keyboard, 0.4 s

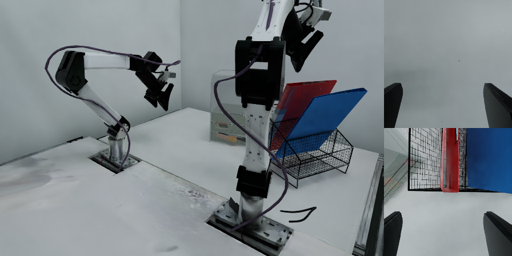R 308 98 808, 57 65 50, 42 30 -86, 69. L -141 334 1128, 45 76 47, 72 -1 -69, 68. Camera 516, 0 37 93, 100 0 0

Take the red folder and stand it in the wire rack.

R> r1 z2
